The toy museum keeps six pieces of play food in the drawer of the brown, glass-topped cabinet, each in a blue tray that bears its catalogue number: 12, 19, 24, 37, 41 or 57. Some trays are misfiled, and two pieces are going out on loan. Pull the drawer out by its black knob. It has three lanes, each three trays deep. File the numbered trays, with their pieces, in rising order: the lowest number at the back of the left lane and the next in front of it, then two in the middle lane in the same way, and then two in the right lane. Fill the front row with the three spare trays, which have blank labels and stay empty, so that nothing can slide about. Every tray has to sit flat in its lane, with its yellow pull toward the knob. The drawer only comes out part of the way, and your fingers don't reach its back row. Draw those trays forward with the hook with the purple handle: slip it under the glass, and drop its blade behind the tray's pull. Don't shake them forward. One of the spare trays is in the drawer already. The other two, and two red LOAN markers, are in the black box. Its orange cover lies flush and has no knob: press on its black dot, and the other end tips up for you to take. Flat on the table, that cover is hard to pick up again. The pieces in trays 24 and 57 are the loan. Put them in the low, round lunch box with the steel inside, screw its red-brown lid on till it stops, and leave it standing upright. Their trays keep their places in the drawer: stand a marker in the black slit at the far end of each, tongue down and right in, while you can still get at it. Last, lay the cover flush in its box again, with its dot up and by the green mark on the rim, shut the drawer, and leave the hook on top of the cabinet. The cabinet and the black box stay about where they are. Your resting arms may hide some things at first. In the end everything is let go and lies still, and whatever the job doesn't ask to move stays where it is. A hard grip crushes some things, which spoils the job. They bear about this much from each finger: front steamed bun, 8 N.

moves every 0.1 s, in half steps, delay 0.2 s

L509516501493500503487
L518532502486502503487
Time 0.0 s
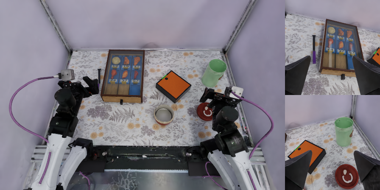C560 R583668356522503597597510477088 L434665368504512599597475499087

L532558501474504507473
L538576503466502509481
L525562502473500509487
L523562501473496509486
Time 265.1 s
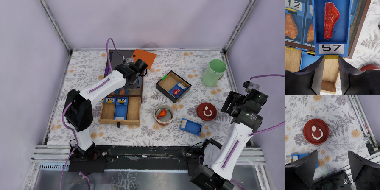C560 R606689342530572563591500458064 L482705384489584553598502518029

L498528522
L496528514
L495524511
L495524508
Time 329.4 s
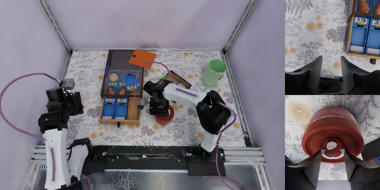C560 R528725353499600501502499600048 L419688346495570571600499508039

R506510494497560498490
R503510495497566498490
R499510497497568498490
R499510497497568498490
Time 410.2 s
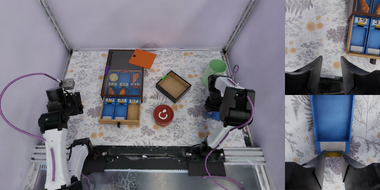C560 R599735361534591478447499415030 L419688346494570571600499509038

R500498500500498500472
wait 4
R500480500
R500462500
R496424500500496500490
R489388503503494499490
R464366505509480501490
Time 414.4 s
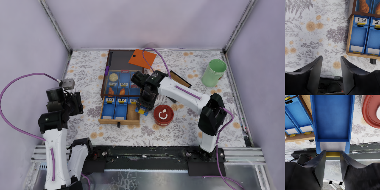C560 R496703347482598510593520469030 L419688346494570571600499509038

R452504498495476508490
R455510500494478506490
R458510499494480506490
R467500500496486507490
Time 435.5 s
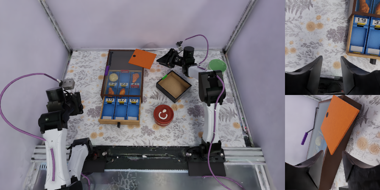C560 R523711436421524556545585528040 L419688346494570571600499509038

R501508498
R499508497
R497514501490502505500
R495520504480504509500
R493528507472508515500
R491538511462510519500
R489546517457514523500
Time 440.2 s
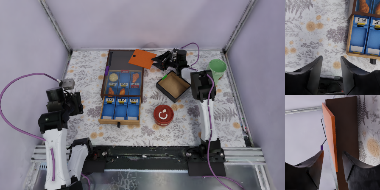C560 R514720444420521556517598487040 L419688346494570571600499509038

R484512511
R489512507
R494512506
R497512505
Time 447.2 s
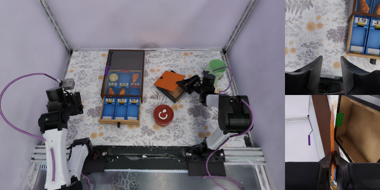C560 R550714397447539576535591478005 L419688346494570571600499509038

R539426510542506489496
R531430515541506488496
R524438522537504490496
R516444527535502489496
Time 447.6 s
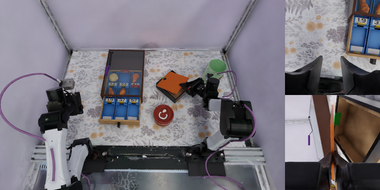C560 R554713393450537579535591480005 L419688346494570571600499509038

R514450530532502490496
R513456532530502490496
R513460532528502489496
R513466532527502491496
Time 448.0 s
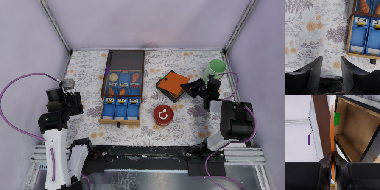C560 R555713392451536579535592480005 L419688346494570571600499509038

R513466532527502491496
R513464532527502491496
R513462532525504490496
R511462531526504488496
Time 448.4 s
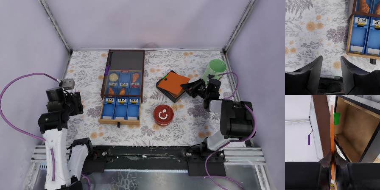C560 R556714392450536579535592481005 L419688346494570571600499509038

R511462531526504488496
R513462532526504488496
R514462530525504490496
R514464530525504490496
R511464528521504492496
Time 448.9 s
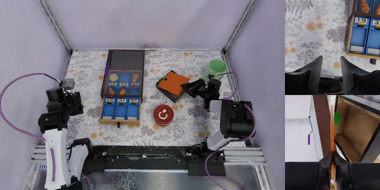C560 R556714392450535579535592482005 L419688346494570571600499509038

R510468525519506493496
R509470523515506495496
R507474519513506499496
R505478515509504501496
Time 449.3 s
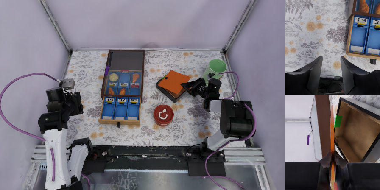C560 R556712394451532581539591487005 L419688346494570571600499509038

R494478506506496506496
R485476498504490509496
R482476495505490510496
R483480494504490509496
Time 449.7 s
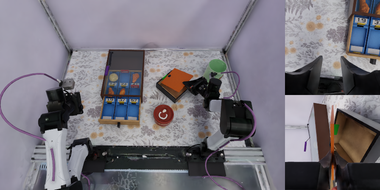C560 R560712397458532585542590487005 L419688346494570571600499509038

R484486492502490508496
R486490491500492507496
R490494494498496506496
R495496497
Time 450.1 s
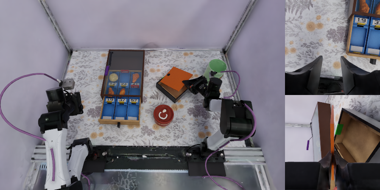C560 R558710397455530584541591490005 L419688346494570571600499509038

hold
hold
hold
hold
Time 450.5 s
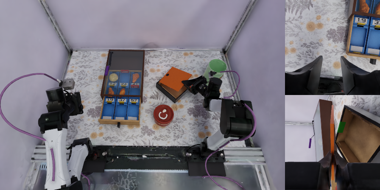C560 R557710396453529583538592490005 L419688346494570571600499509038

R503506499
R504514498497502498496
R506522499
R505530496494504498496
R505538496491504499496
R506546494488504500496
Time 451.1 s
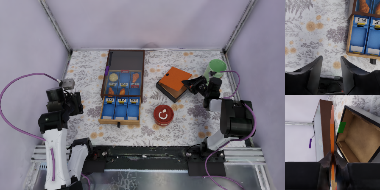C560 R557709396453528584538592490005 L419688346494570571600499509038

R506544494488506500496
R504538493489504498496
R500532488491504499496
R496532483492506497496
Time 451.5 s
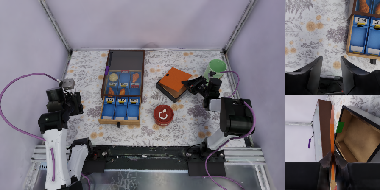C560 R557711397453529583538592489005 L419688346494570571600499509038

R491532480492506497496
R489530476491506499496
R488522481494504498496
R492516486
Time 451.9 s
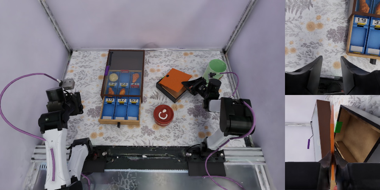C560 R557713396454530584538592488005 L419688346494570571600499509038

R497520489490508505496
R500526488483510513496
R500528488483510513496
R501534487479512515496
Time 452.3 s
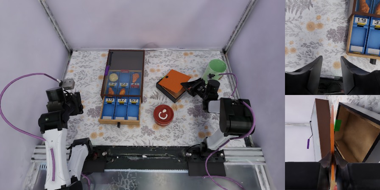C560 R556713395455531584537592486005 L419688346494570571600499509038

R504542486476512516496
R506544487476512516496
R505542489479510511496
R506540487482508505496
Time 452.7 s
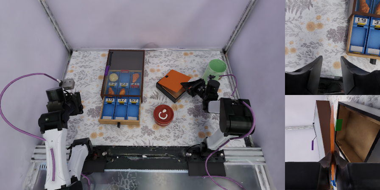C560 R556713395455532583529594480005 L419688346494570571600499509038

R508538491491506504496
R510540495496504502496
R510540495
R505536492
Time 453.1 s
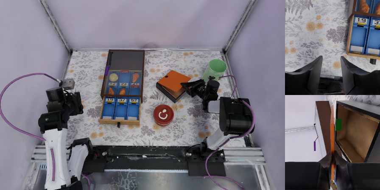C560 R556714395455532583525594477005 L419688346494570571600499509038

R502524489
R499522487
R500526486493500500496
R500528486492500502496
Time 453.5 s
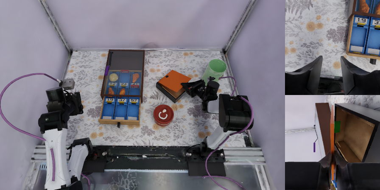C560 R557716396456531584525594479005 L419688346494570571600499509038

R500528486492500502496
R501520491493500500496
R500508496
hold
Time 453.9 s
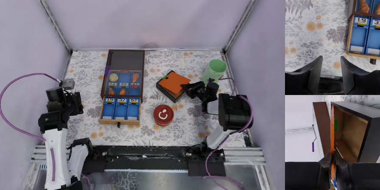C560 R557719394456533583524594476005 L419688346494570571600499509038

hold
R496500502
R494500506500502500496
R495500508
R497500512
R497500512
R497498512
R497496512
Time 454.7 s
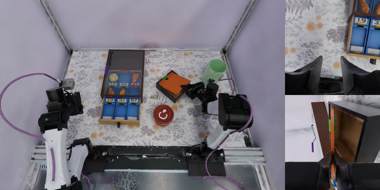C560 R557719394456534583524594475005 L419688346494570571600499509038

R497496512
R497496512
R497494512
R497494512501504498514
R500496512500502500511
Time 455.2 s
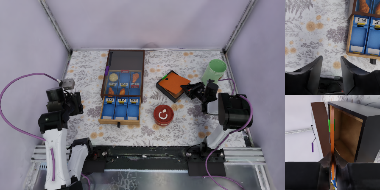C560 R557720394456534583524594475005 L419688346494570571600499509038

R501496510500502500510
R504498505
R504502500
hold
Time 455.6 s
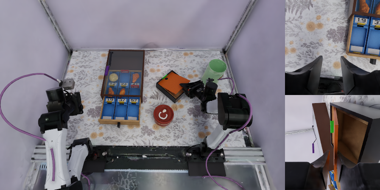C560 R556719396456533584524594475016 L419688346494570571600499509038

R504510498
R502518497
R504524493
R506524490
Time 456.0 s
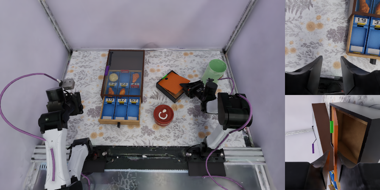C560 R556719396457534584524594475016 L419688346494570571600499509038

R510516485
R512512477
R512514470
R511518467
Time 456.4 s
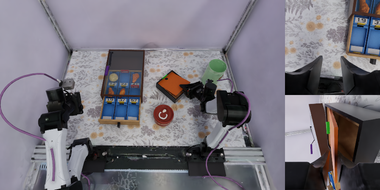C560 R556722396457534583524594474016 L419688346494570571600499509038

R512518463
R511516457
R515510446503492495500
R518504438505490489500
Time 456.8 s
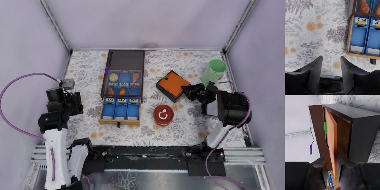C560 R559723393459534584523594473016 L419688346494570571600499509038

R514488440510482476500
R510478447515476465500
R504478453515472457500
R503490450511470453500
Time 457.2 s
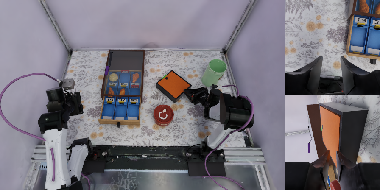C560 R563723388460534585527593476016 L419688346494570571600499509038

R503500450507470452500
R505500454508470450500
R507496459508472453500
R506496464509474456500
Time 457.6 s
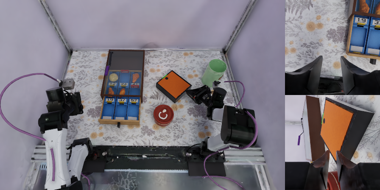C560 R564718384458536584548587487016 L419688346494570571600499509038

R503502469503480469500
R499506476500484481500
R497510482499488490500
R499506487499492494500
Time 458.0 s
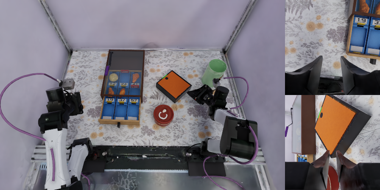C560 R565716381458540582564577495016 L419688346494570571600499509038

R499502490502492497500
R498498492502492497500
R497496493504494498500
R496496495
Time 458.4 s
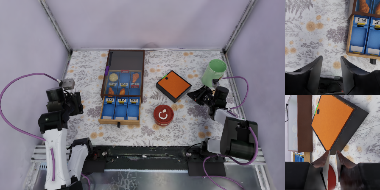C560 R565718379458543580566575495016 L419688346494570571600499509038

R497494498
hold
hold
hold
